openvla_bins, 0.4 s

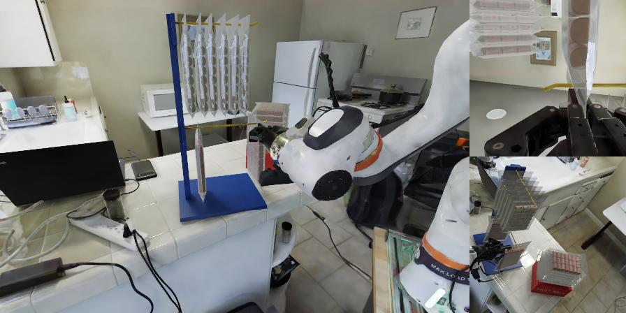R 81 -88 685, -26 -41 88, -97 9 -24, 5. Camera 466, 0 -91 -42

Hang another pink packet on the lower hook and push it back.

84 132 117 129 129 127 0
